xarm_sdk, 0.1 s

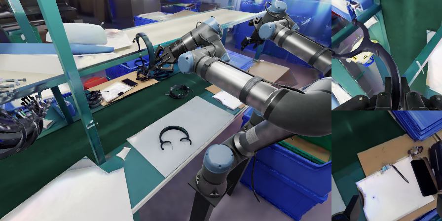R 294 -496 422, 41 -25 -88, -50 -86 1, 87. L 413 248 493, 55 62 -55, -77 14 -62, 12. Camera -170 732 842, 56 -55 -63, -70 -72 0
right.set_servo_cartesian([294.2, -495.7, 421.6, 179.1, -28.8, -29.7])
right.set_gripper_position(848)
left.set_servo_cartesian([413.3, 247.7, 492.8, -131.8, 33.8, -68.1])
left.set_gripper_position(117)

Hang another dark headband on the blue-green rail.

right.set_servo_cartesian([294.1, -495.7, 421.3, 179.1, -28.8, -29.7])
left.set_servo_cartesian([419.3, 246.9, 481.8, -129.9, 32.9, -67.1])
left.set_gripper_position(2)
